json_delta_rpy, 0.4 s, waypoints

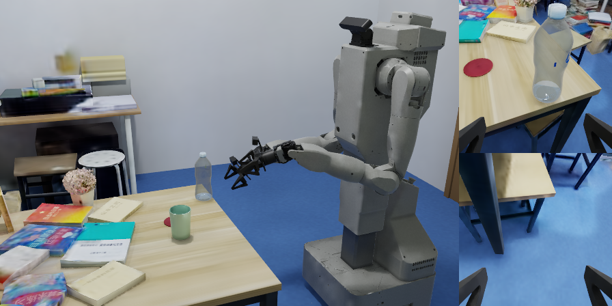R 585 -290 -46, 76 -10 -64, 2 -98 18, 89. L 650 17 163, 88 -34 -34, -35 -94 1, 89. Base. Camera 1354 1680 882, -34 -88 -34, -93 36 0

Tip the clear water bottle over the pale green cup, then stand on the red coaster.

{"right": {"position": {"x": 0.2, "y": 0.0, "z": 0.2}}, "left": {"position": {"x": -0.1, "y": -0.2, "z": -0.1}}, "base": {"forward": 14.8, "left": -13.2, "turn_left": 0.0}}
